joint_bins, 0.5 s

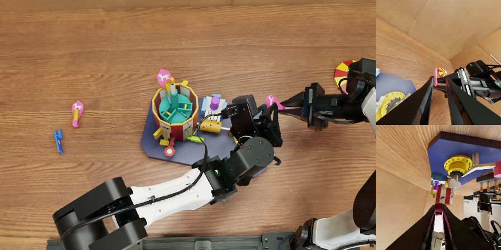R joints -16 97 68 -62 -55 79, 324 -201 160, 22 79 -58, -98 17 -14, 13. L joints -64 101 56 31 -34 -54, 302 -154 212, 85 -48 -21, -20 -67 71, 25. Camera 30 36 886, 33 -1 -94, -2 -100 0

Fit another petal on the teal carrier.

128 128 128 128 128 128 0 132 136 136 129 132 129 71
